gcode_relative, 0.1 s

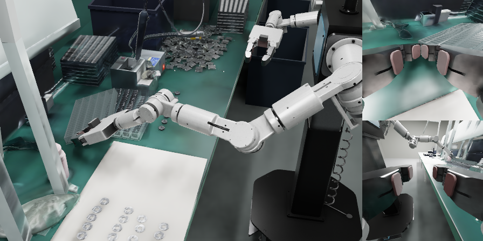R 319 -301 132, 18 97 -14, 98 -18 0, 69. L 988 336 52, 76 -31 -57, -38 -92 -1, 14. Base. Camera 311 1676 1165, 15 -80 -58, -98 -19 0

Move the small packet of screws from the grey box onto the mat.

T1 G91 G1 X0.0 Y0.0 Z0.0 A0.0 B0.0 C0.0 S69.2
T2 G91 G1 X0.1 Y-1.7 Z0.1 A0.0 B0.0 C0.0 S13.7
